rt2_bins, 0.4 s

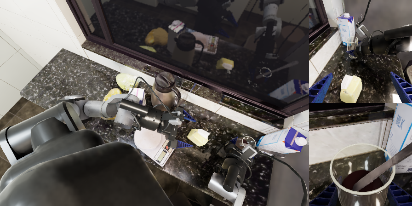R 591 -187 70, 92 20 -35, 21 -98 0, 72. L 362 1 232, 61 -74 -28, -77 -63 -1, 102. Camera 156 -17 837, 24 33 -91, 81 -59 0

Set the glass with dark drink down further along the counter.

0 50 154 134 128 128 162 178 128 128 128 128 128 128 1
